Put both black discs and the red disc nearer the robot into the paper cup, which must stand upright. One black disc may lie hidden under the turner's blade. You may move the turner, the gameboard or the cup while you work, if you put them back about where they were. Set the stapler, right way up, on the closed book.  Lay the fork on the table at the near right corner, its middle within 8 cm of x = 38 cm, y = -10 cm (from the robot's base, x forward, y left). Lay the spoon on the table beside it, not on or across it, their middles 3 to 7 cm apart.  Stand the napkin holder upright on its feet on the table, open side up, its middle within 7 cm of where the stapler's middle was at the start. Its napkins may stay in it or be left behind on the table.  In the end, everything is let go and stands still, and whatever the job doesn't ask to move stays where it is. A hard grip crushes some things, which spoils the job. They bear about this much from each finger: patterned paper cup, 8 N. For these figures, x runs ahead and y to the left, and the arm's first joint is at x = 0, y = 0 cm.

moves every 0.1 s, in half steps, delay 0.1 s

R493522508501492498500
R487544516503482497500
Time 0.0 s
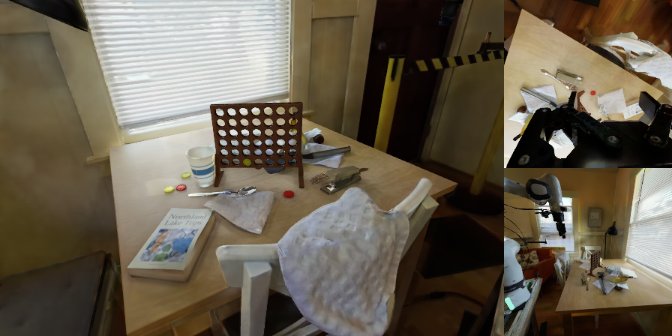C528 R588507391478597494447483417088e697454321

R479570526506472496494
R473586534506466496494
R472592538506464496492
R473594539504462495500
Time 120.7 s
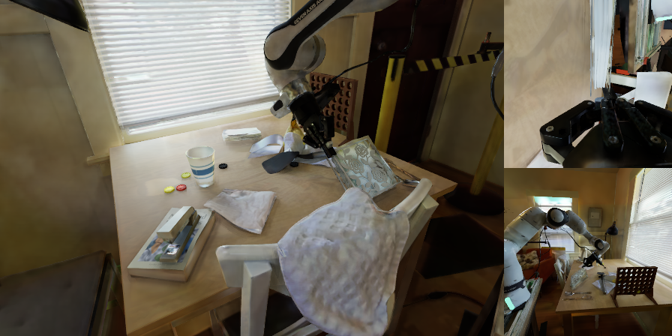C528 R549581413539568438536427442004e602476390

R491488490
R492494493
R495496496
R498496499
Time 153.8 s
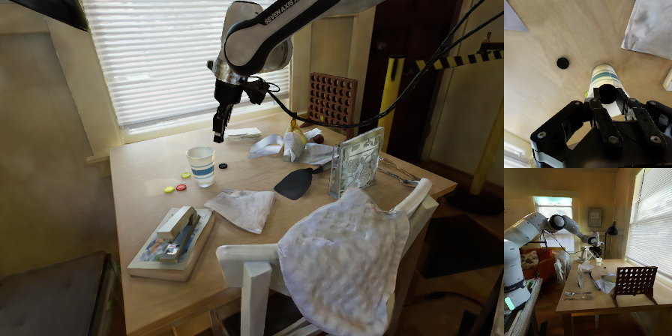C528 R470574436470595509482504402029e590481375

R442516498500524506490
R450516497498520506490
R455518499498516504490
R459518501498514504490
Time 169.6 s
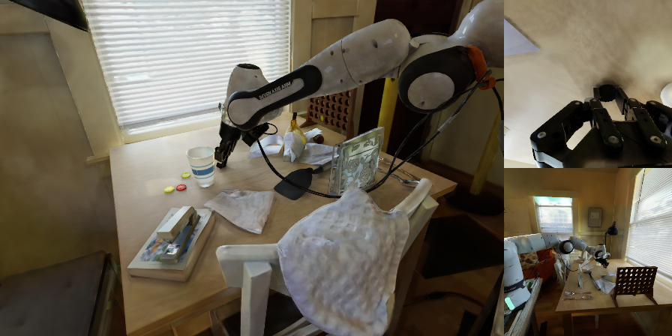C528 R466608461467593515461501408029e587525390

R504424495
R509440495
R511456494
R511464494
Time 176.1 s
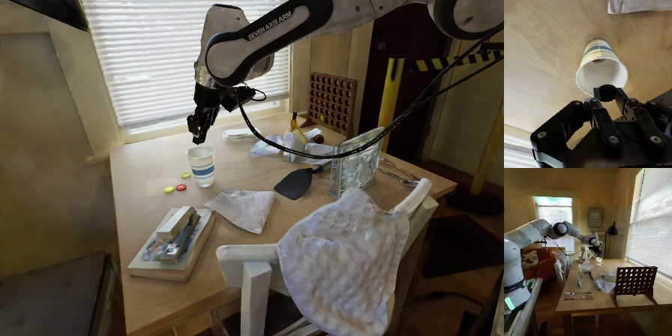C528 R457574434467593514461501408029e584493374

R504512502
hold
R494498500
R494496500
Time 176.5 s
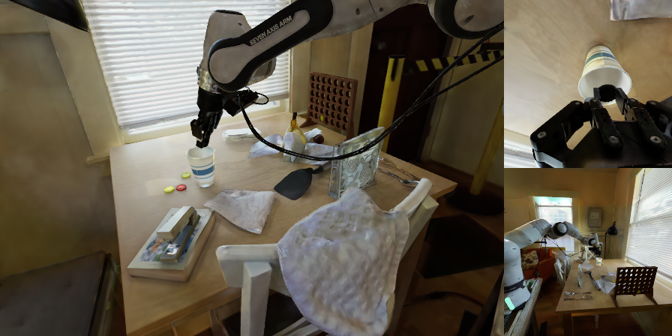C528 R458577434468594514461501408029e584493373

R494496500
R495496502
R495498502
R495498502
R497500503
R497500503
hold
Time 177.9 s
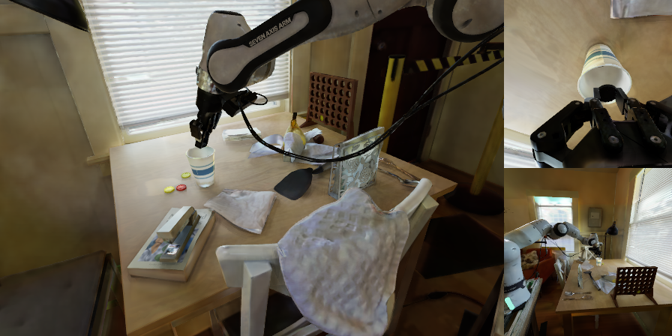C528 R457578434468593515461501408029e584495374

R483544506
R486536503
R487526501
R489520500
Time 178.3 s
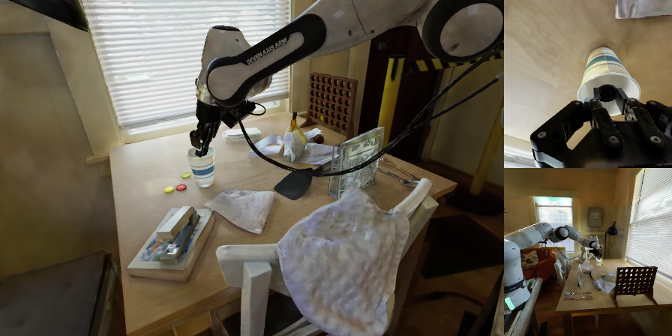C528 R456585435468594515461502408029e582501375

R491514501
R492514499
R494516500
R494518498
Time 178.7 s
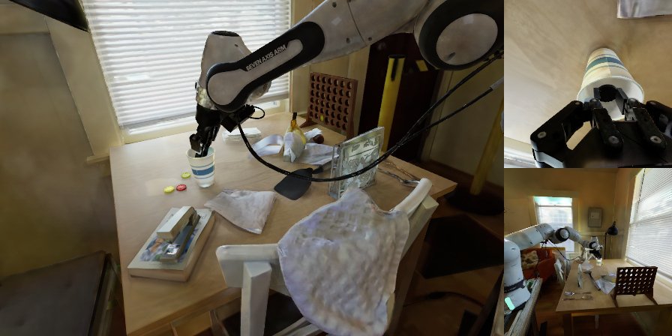C528 R456587436468594516461502408029e582504375

R494520498
R493516497
R493510497
R493504497497500503514
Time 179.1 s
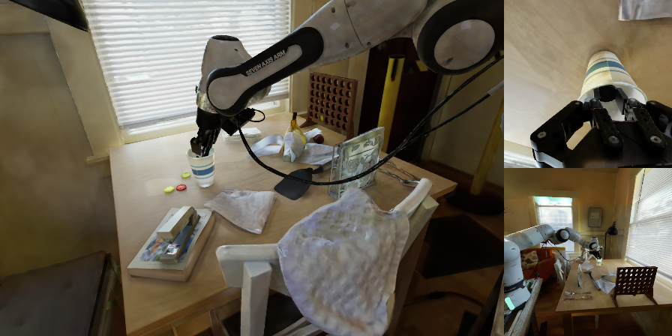C528 R456590436469594515461503408029e582505376

R493500497497500503513
R493500497497500503513
R493500497497502503507
R494502498
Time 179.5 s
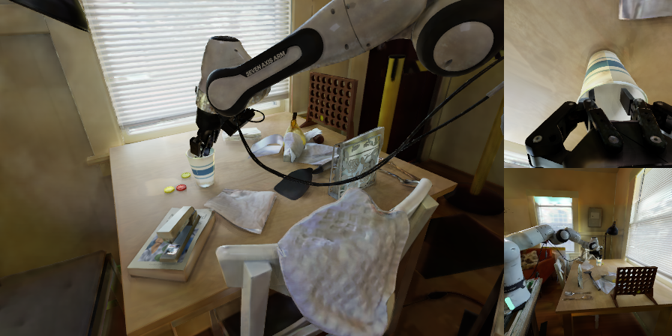C528 R455590436469594516461502408042e582506376

R497502497
R497502497
hold
hold
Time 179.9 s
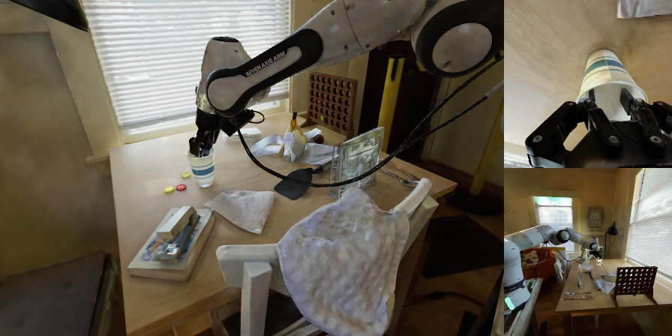C528 R455590436468594515461501408042e582506376

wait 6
R502476501
R502454501
R510428497
R519408495
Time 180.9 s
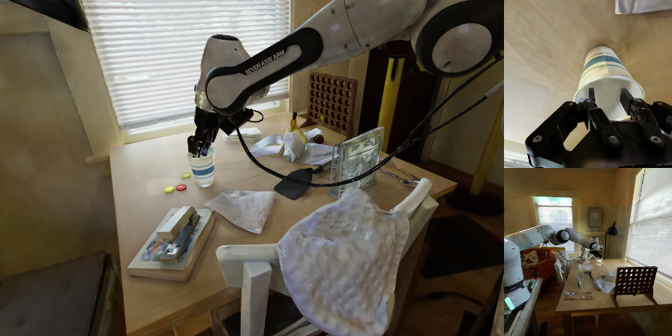C528 R454588436467593515461500408042e582505376

R551420497500490494500
R581444496500482489500
R609478497502474486500
R623500494500468483500
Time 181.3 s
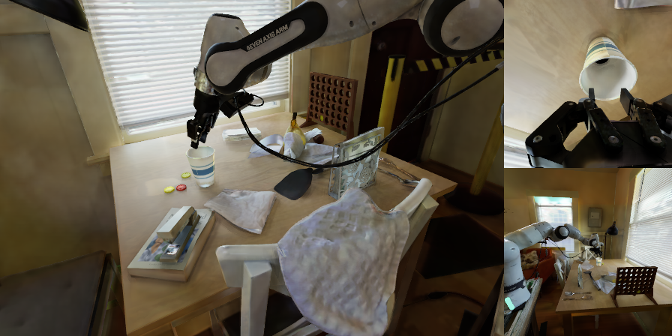C528 R456577437466593514464501407042e584497376

R629510490500466485500
R629512486499464487500
R629510486501462487500
R628508483501462487500
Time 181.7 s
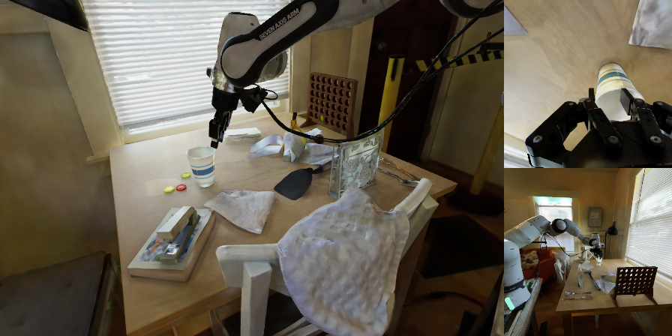C528 R470580439472595510478504403042e588486376

R628506483501462487500
R628506483502462490500
R627506485502462490500
R627506485503462488500
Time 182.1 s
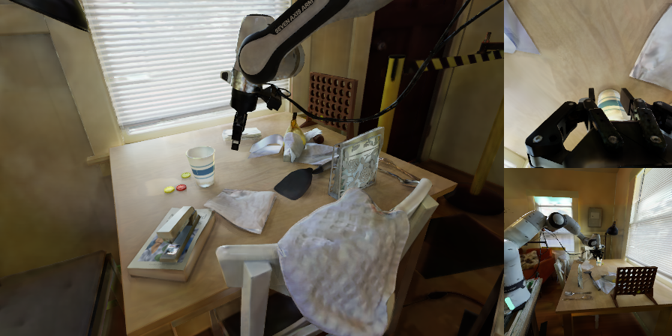C528 R484583440476597506494505400042e594477378

R627504485503462488500
R626504487505460489500
R626504488505460489500
R626504488506460490500
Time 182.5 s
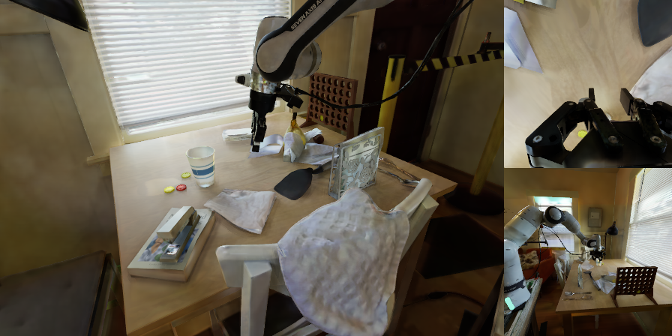C528 R498585441481598502511504401042e599471379

R625504490506462490500
R623504490506462490500
R624502488504460491500
R621502489504460491500
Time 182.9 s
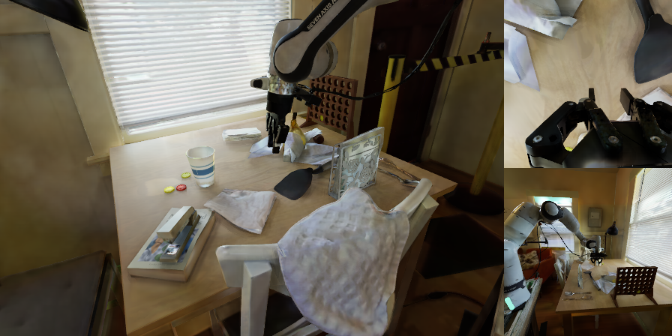C528 R513588442487599500527504404042e604465380

R621502489504460491500
R620502491506462491500
R619502488506460491500
R617502489506462491500
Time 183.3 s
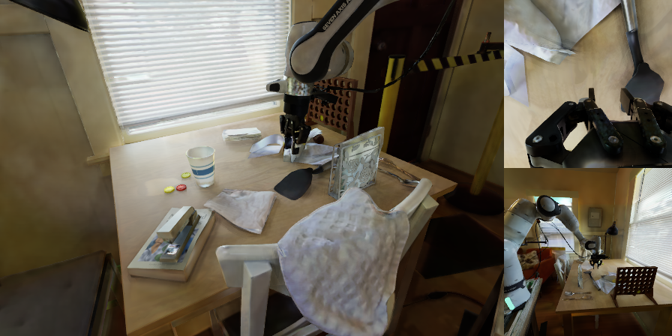C528 R527591443492600498543502410042e609461381

R590498485505470493500
R581496486504472495500
R573494486506474496500
R570494487506476496500
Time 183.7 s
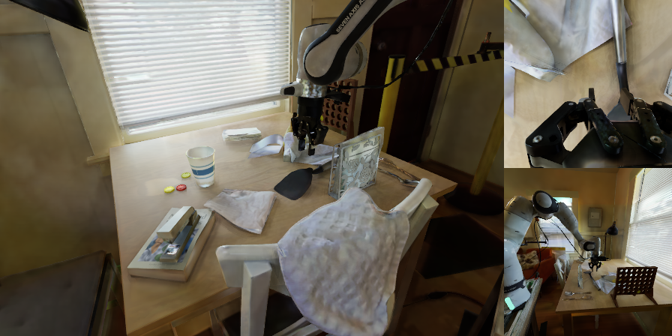C528 R538593444496600498554500416042e613459381

R565494488506478496500
R560492490503480497500
R554492490503482497500
R549490492505484498500
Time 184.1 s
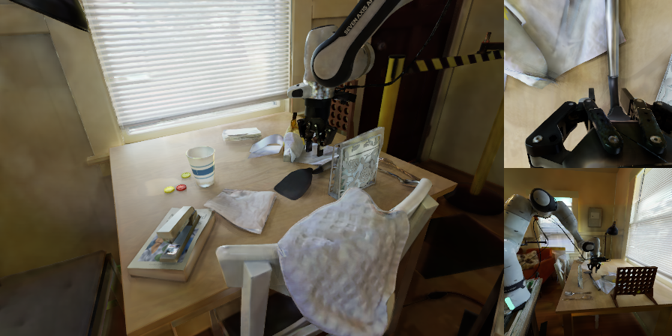C528 R544594444499600498560499420042e615457381

R547490491505486498500
R545490490504486500500
R545490490504486500500
R542490491504486500500
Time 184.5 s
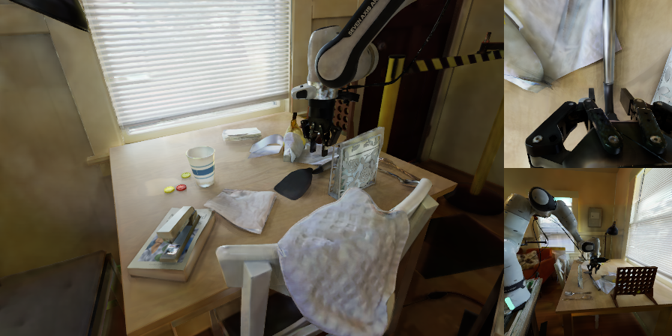C528 R548594444500600499563499422042e616457381

R536488491504488500500
R530488491504490500500
R525488491504492500500
R523488490504492502500
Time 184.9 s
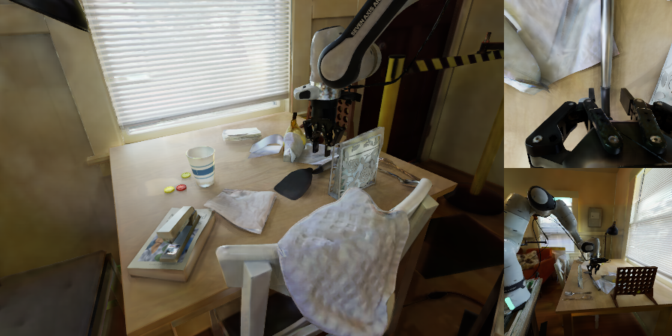C528 R550594444501600499564499424042e617456381

R523488490504492502500
R523488490502494501500
R522492489
R514496493
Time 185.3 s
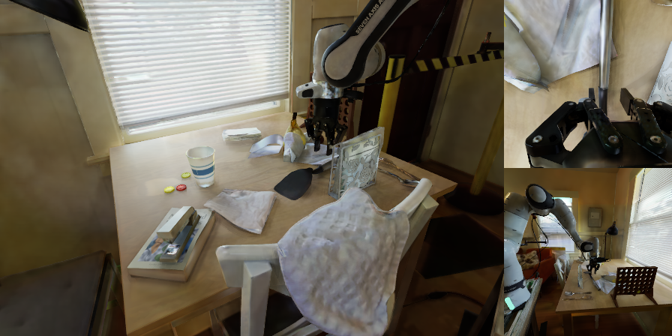C528 R551593444500600500567500425042e618455380

R506502496
R500504500
R497506503
R495506502
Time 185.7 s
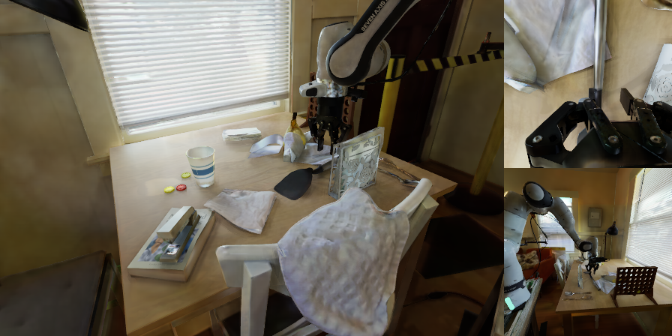C528 R553592442500600500567500426042e620453379

R494504504
R494504504
R494504504
R494504504
R494504504
R494504504
R494524504
R493542506
R494558504
R494568504
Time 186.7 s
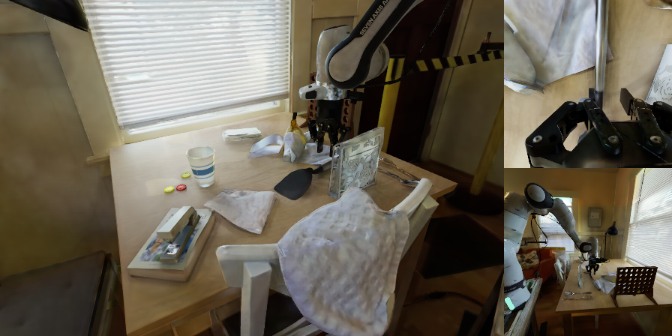C528 R553595443500600500567500426042e618455380

R494566504
R492560503
R492542503
R491528501
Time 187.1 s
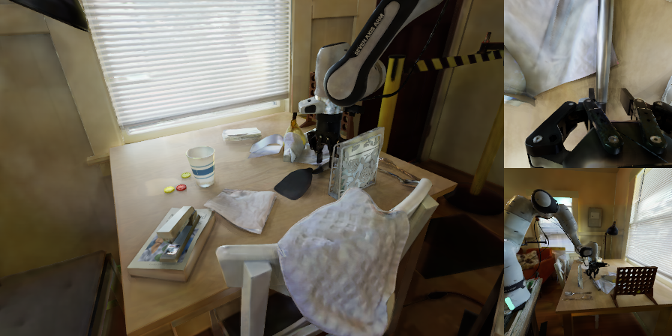C528 R553605443501600501567500426042e614459384

R491514501
R492506499
R492502499
R494500498
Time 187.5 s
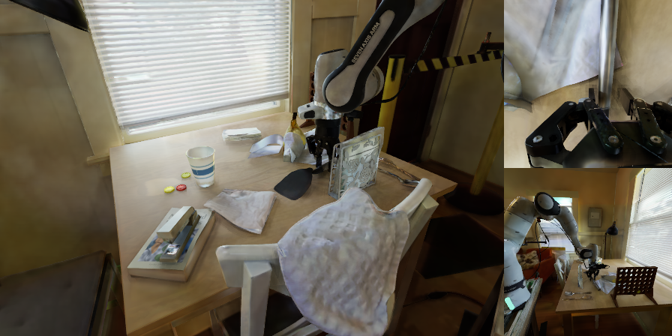C528 R553608444501600501567500426042e612461385

R494500498499502502460
R494500498499502502460
R494500498499502502460
R495500496499502502470
